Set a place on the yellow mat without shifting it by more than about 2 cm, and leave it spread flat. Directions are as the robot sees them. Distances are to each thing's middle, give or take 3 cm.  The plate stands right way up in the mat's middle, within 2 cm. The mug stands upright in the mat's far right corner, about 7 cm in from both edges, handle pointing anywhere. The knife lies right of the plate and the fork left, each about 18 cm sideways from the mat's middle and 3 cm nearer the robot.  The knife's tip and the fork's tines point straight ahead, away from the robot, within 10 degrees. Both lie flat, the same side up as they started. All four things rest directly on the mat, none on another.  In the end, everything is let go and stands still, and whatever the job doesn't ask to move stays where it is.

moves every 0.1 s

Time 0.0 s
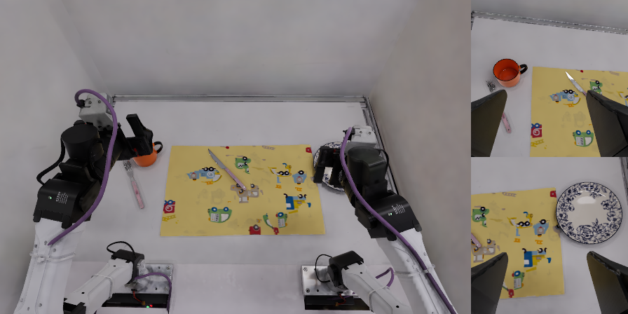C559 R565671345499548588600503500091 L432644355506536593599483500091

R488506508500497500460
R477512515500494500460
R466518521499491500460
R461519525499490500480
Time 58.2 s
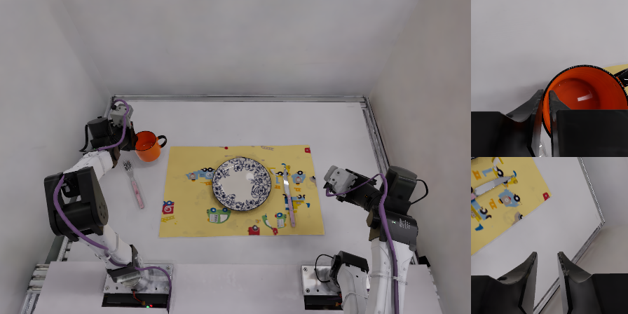C559 R573683343459551576542437565023 L407713401514556581599501483007

L542479497
L540479498500496499494
L537482498501496500494
L538484499501496500494
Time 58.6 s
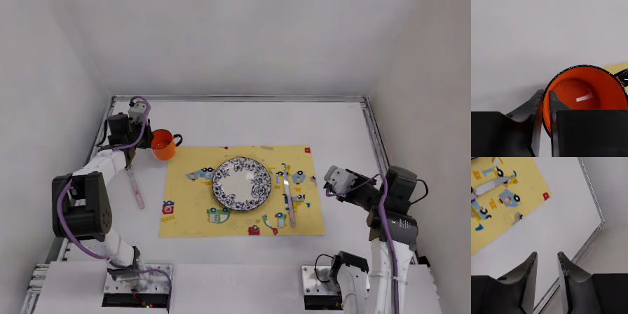C559 R573683343459551576542437565023 L422711401517557580598500480007

L527485500502496500494
L528484500502496500494
L529482501503496500494
L536482501503497500494
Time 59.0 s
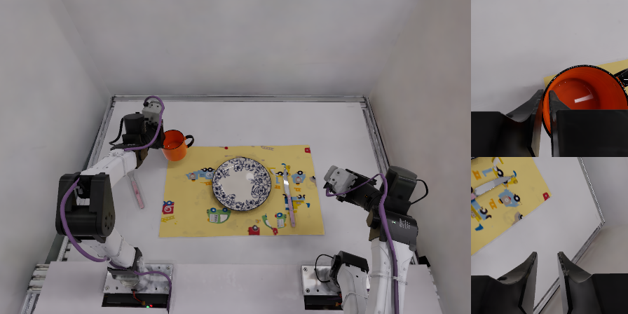C559 R573683343459551576542437565023 L433711400518558579598501478007

L532481502503498499494
L532480503504498499494
L531480506504497499494
L537479508504497500494
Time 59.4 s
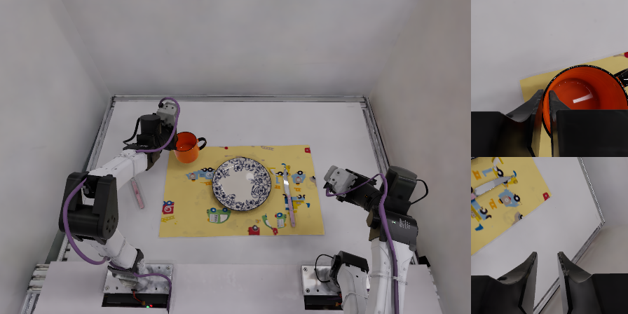C559 R573683343459551576542437565023 L444711399520559578597501474007

L532478509505497499494
L534481510504497499494
L533486509503496499494
L538488510503497500494
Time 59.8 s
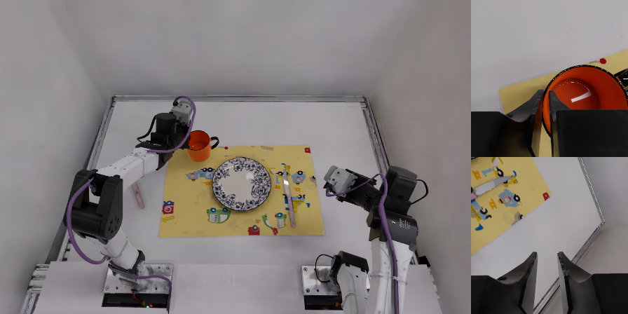C559 R573683343459551576542437565023 L456709399523558578596501471007

L532488509503497499494
L534487508503497499494
L534486509503497499494
L540485510503497500494
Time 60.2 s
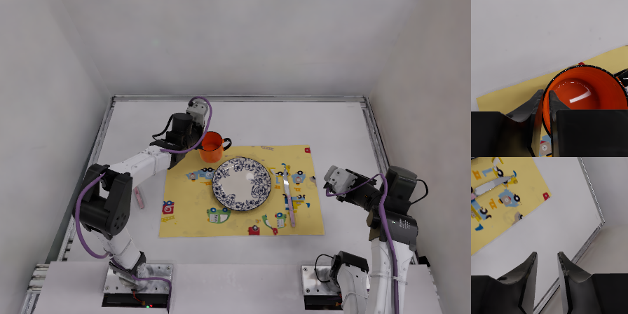C559 R573683343459551576542437565023 L467710399526559577595501467007

L534485509503497499494
L535486507503497499494
L534487507503497499494
L539488509503497500494
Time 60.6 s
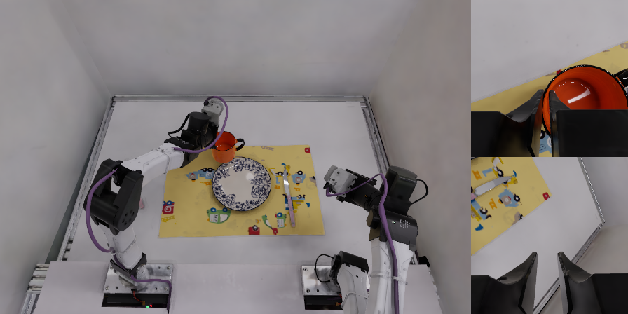C559 R573683343459551576542437565023 L479710399528559575593501464007

L533487508503497499494
L535487507503497499494
L535487506503497499494
L541486508503497499494
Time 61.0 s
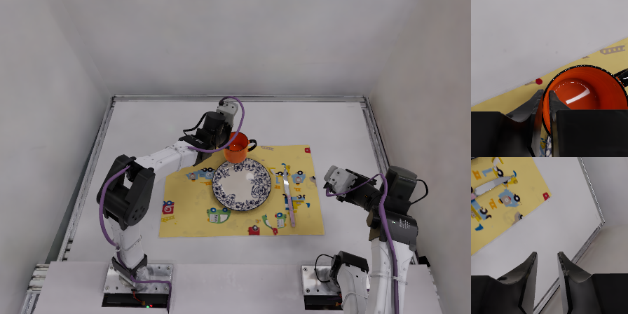C559 R573683343459551576542437565023 L491711400531559574592501461007

L534486507503497499494
L536487505502497499494
L535488505502497500494
L540488507503497500494
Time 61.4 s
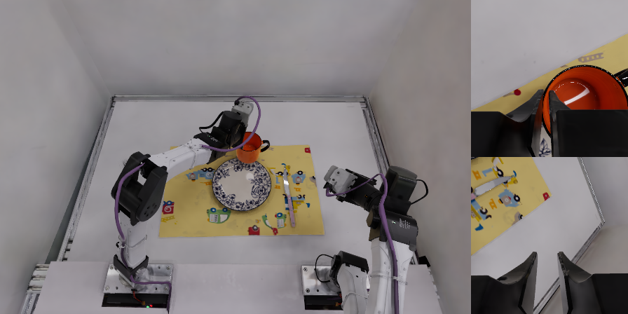C559 R573683343459551576542437565023 L503711400533560573591502458007

L532488506503497499494
L534490504503497499494
L535490504502497499494
L542488507503497499494
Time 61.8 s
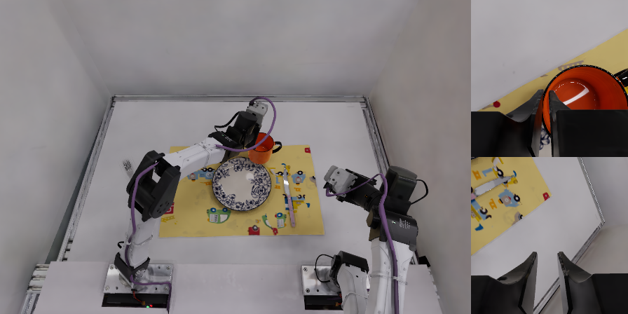C559 R573683343459551576542437565023 L514712400535560572589502455007

L534487506503497499494
L535490503503497499494
L535492503503497499494
L540493506504497499494
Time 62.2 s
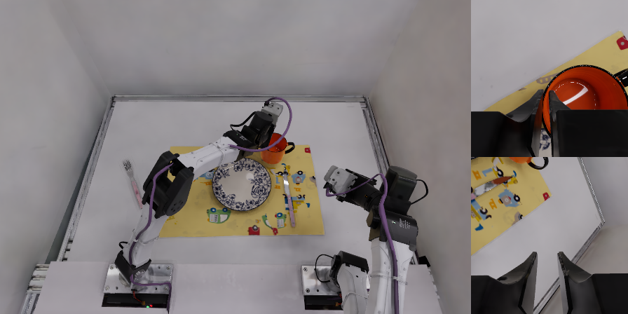C559 R573683343459551576542437565023 L526714401538560571588502452007

L532493505504497498494
L532496502503498499494
L532498502503498499494
L530494506504497498494
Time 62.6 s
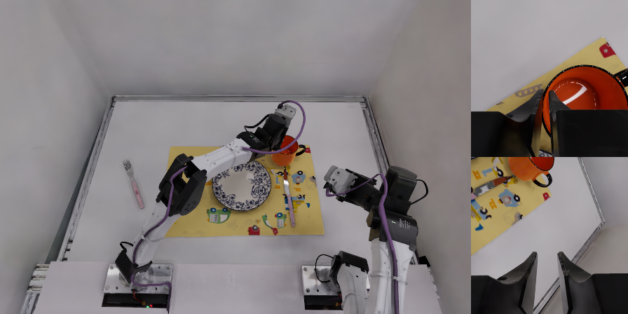C559 R573683343459551576542437565023 L537717401540560569586502449007

L531494507505497496494
L527495505505497496494
L524491507505496495494
L517493507505495495494
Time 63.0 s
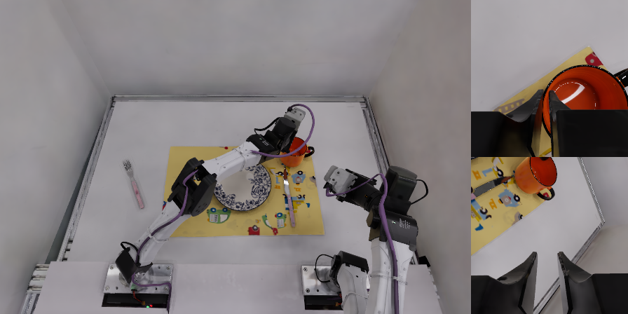C559 R573683343459551576542437565023 L545722402543558569585501447007

L509494505504495496494
L504494505504495497494
L504497505504495498494
L504497505504495498494
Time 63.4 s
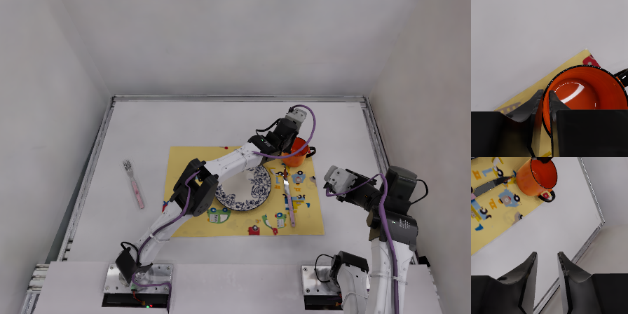C559 R573683343459551576542437565023 L546722402543557570585501447007

L503500504503495498494
L501502503502495499494
L501505502502495500494
L500508501502495500494
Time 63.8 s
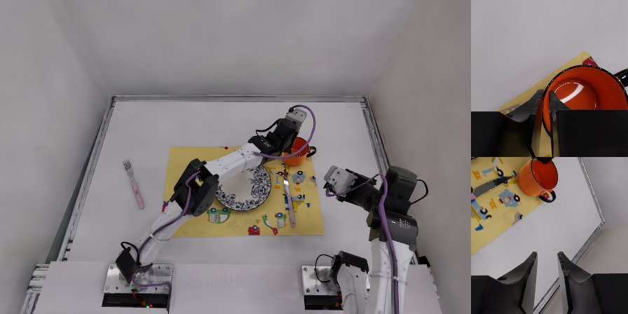C559 R573683343459551576542437565023 L547723402544557570585500447007

L500508501502495500494
L499508501501495501494
L499508500501495501494
L498508500501495501494
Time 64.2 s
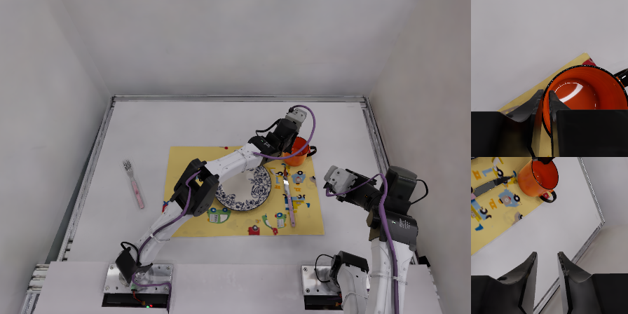C559 R573683343459551576542437565023 L547723403544556570585500447007

L499508500501495501494
L499508500501495501494
L498508500501496501494
L498508500500497502494
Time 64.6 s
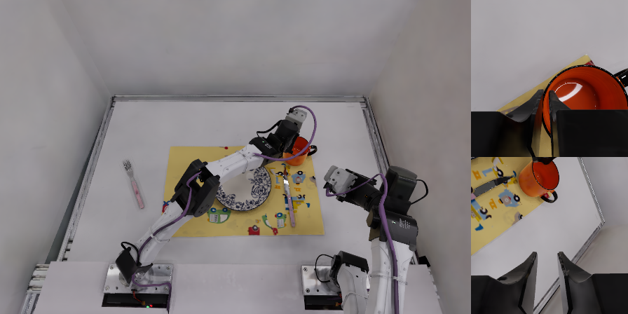C559 R573683343459551576542437565023 L547722403542554573586501450007

L498508499
L497508499
L498507499
L498507499
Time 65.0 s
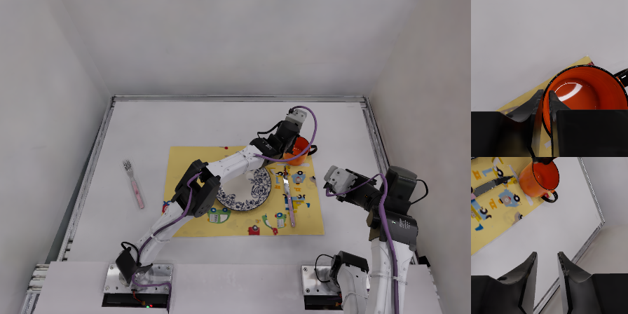C559 R573683343459551576542437565023 L547723403541554574587501451007

L498507499
L498507499499501502528
L497507499498501502528
L497507498498501502525
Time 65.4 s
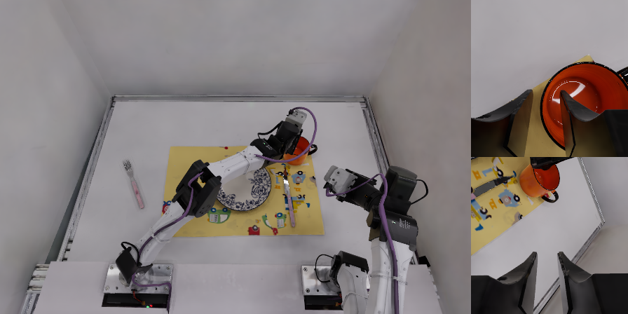C559 R573683343459551576542437565023 L547724403541554573587501451032

L498500498
L497499498
L497499498
L497499498
L498499498
L497499498
L497499499
L497499499
L497499499
L497499499
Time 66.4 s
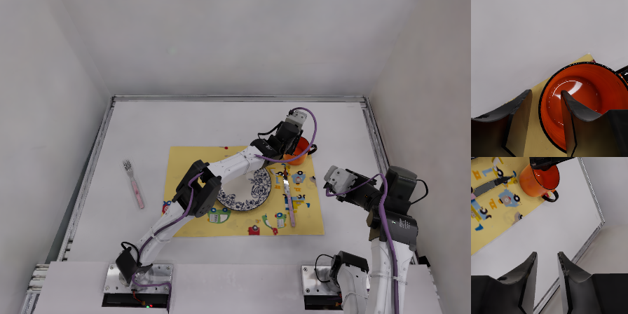C559 R573683343459551576542437565023 L547725403541555573587501451033

L498499500
L499498500
L500498500
L500497501
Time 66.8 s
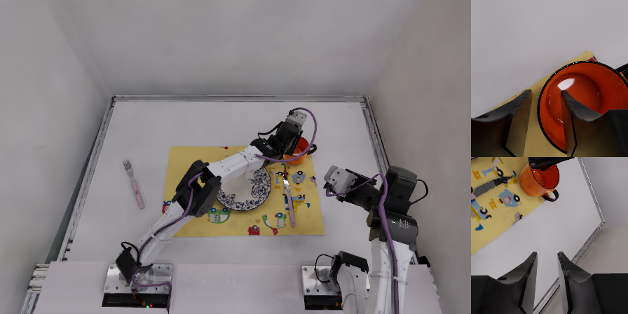C559 R573683343459551576542437565023 L547725402540556572587501450033

L500497501
L500497501
L500497501
L501490501502500499500
L501483501503500498500
L501475501503500497500
L501467502504500495500
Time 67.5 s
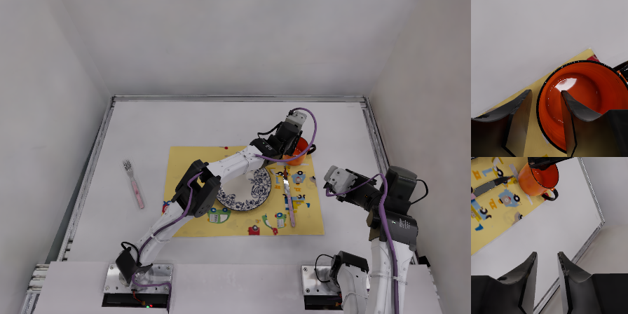C559 R573683343459551576542437565023 L546725401540557572587502450033

L502458503506500494500
L504450504507500492500
L506435506509499489500
L507422507511499486500
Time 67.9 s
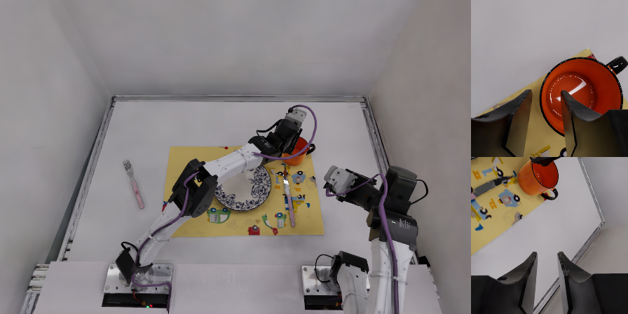C559 R573683343459551576542437565023 L545719401540557572587502450033

L500413507512497483500
L500425507511497485500
L494424507511495483500
L487442506509493484500
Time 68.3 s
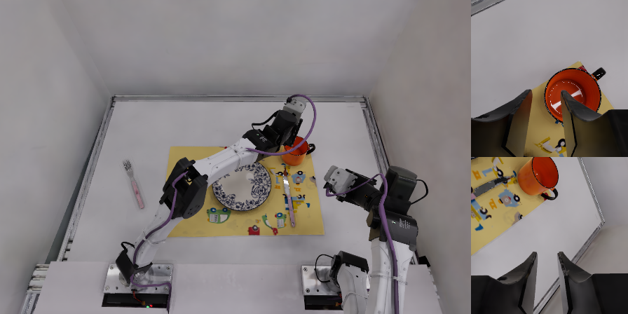C559 R573683343459551576542437565023 L543704399543551574587499450033

L474462503506490486500
L465472503504488488500
L461473507504486487500
L471469511506487487500
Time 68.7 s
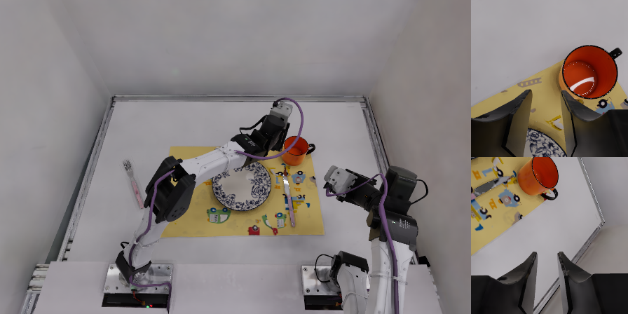C559 R573683343459551576542437565023 L531706394538555574590497456033

L471471510506487487500
L472474508506488488500
L471479506505488489500
L467480506504488490500
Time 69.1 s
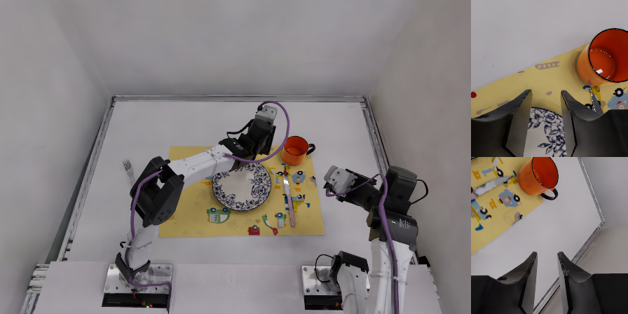C559 R573683343459551576542437565023 L520708392532558575593496463033

L466479508505487490500
L468479508505488490500
L467481507505487490500
L467482508505487491500
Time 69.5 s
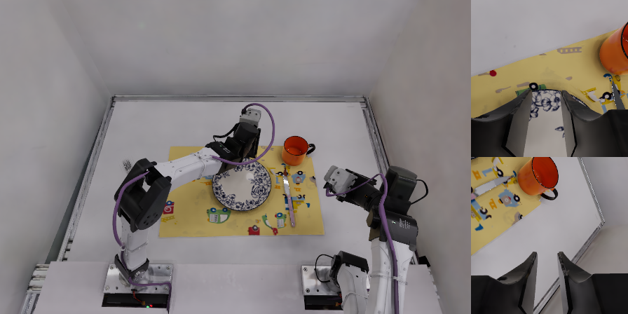C559 R573683343459551576542437565023 L507710389526561575596495471033

L469483508505488491500
L467484508505488492500
L465486507505488492500
L468486507505488492500
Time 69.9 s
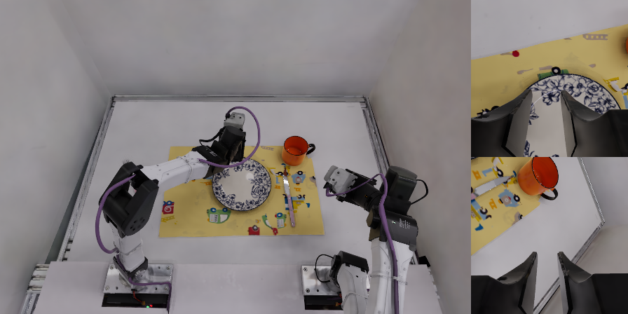C559 R573683343459551576542437565023 L495713385519564574598495479033

L467487507505488492500
L467487508505488493500
L469488507505489493500
L467489507505488494500
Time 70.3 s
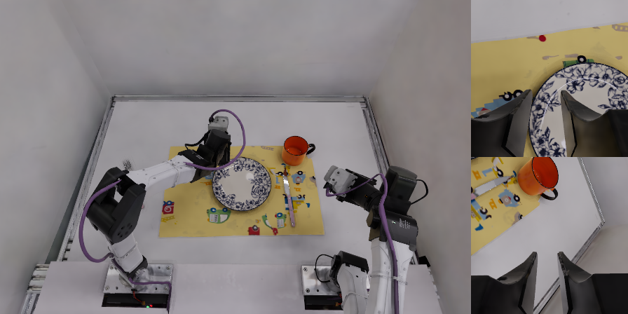C559 R573683343459551576542437565023 L483714383513567573599494488033

L466491506504488494500
L468492506504489494500
L465494506503489495500
L464495504503489496500
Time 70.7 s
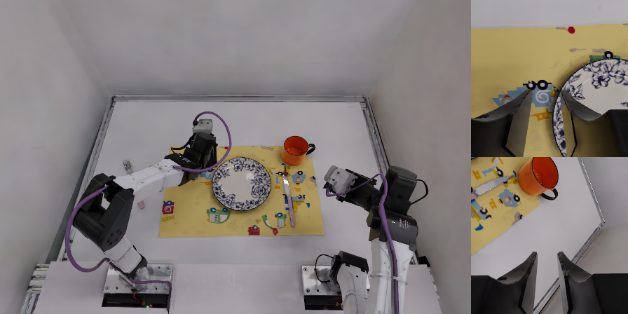C559 R573683343459551576542437565023 L471716381507568573600494497033

L468496504503491496500
L467497502502491496500
L466498502501491496500
L469498502501492496500
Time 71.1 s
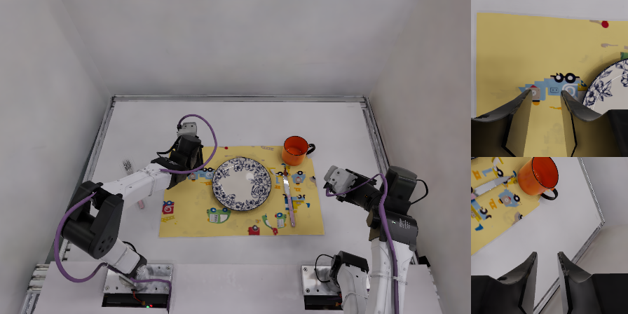C559 R573683343459551576542437565023 L458718378500571571600495506033

L467499501501492496500
L466500500501492497500
L468500501501493497500
L466500501500493498500
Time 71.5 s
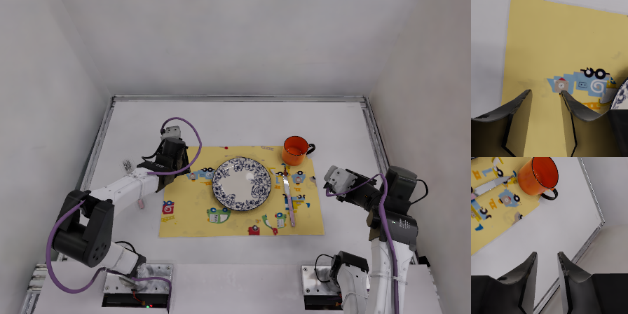C559 R573683343459551576542437565023 L446720375494574567599494515033

L465500501500493498500
L468500501500494499500
L465500501501494499500
L464500502501494500500
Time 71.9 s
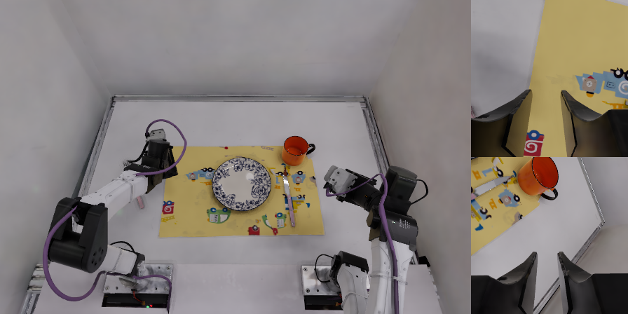C559 R573683343459551576542437565023 L434722372489577563597495523033

L466500504501495500500
L464501504501494500500
L464502504501494500500
L468502504502495500500
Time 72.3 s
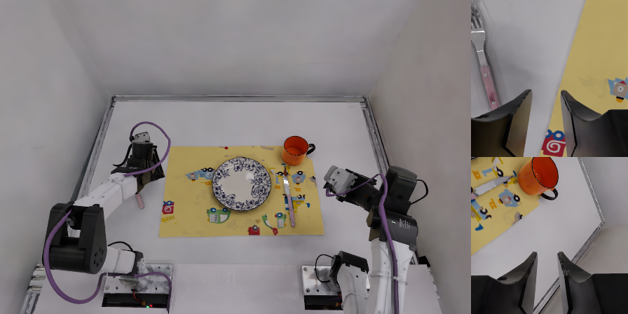C559 R573683343459551576542437565023 L422725369484579559595496531033

L466502504502494500500
L469501505503495500500
L474499507503495500500
L476499508504496500500
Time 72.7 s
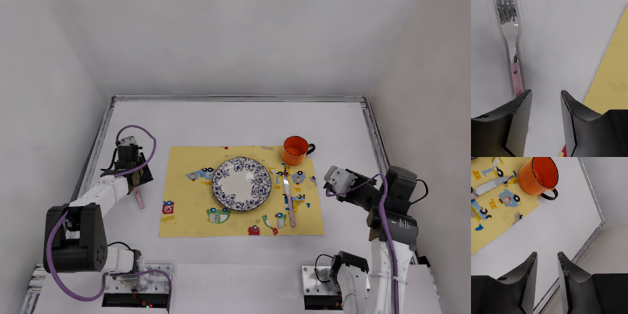C559 R573683343459551576542437565023 L412727366480581555592498538033

L481498510504497501500
L482499509504497501500
L483499510504497501500
L486500510504498501500
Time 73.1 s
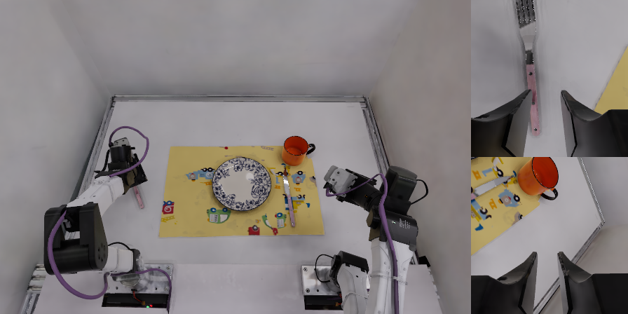C559 R573683343459551576542437565023 L407727365477582553591498542033

L488500511504498501500
L489501511504498501500
L489501511504498500500
L489502511504497500500
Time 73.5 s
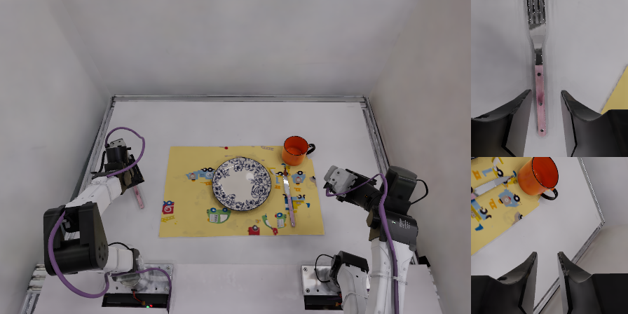C559 R573683343459551576542437565023 L404728364476582552590499544033

L490502511504497500500
L493501512504498501500
L495500513504499501500
L496499514505499501500
L496499514505500501500
L496499514505500501500
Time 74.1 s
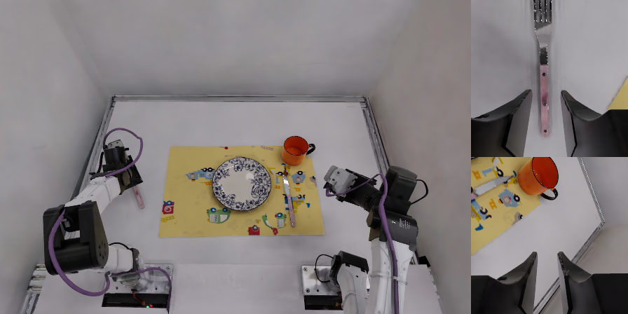C559 R573683343459551576542437565023 L403729364476583551589499545033

L496499514505500501500
L496498513505499501500
L497496512505499501500
L498494509504500500500
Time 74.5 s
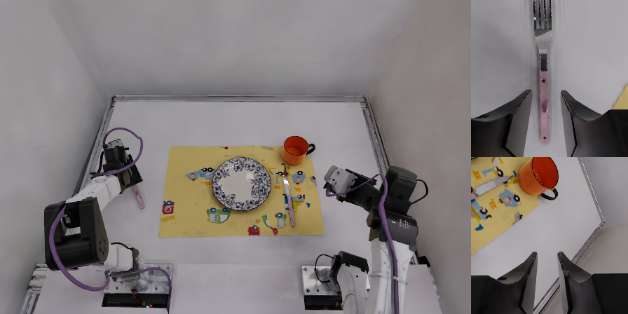C559 R573683343459551576542437565023 L402729366475581553589498545033

L499495507
L500497504
L500498502
L501498502
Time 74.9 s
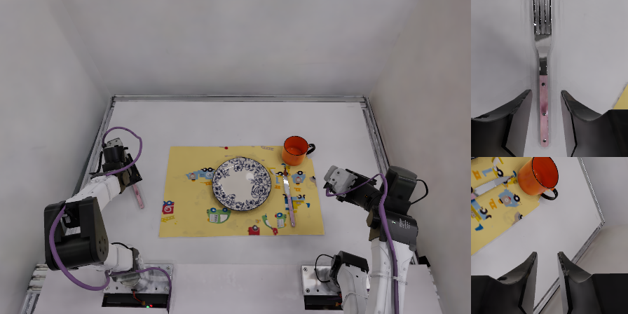C559 R573683343459551576542437565023 L402729367475581554589497545033

L500498502
L500498501
L500498502
L500498501
L500498501
L500498501
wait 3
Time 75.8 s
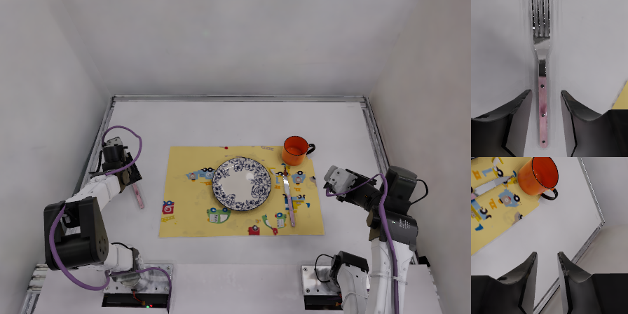C559 R573683343459551576542437565023 L402728367475580554589497545033

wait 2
L500509496497499500500
L500517494494499500500
L500517494494499500500
L501519493493499499500
L500516494495499500500
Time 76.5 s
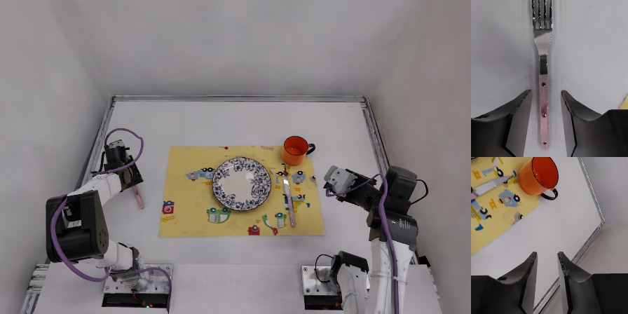C559 R573683343459551576542437565023 L402733366476583550589499545033

L500515494495499500500
L500515494495499500500
L499513494495499500500
L499511495496499500500
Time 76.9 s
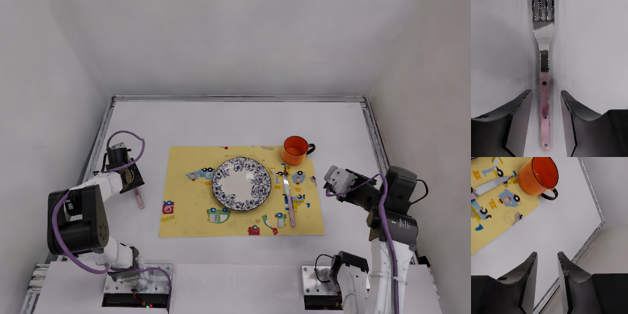C559 R573683343459551576542437565023 L402737365477586545589500545033

L499509496497499500500
L500508496
L500507496498499500500
L500506497
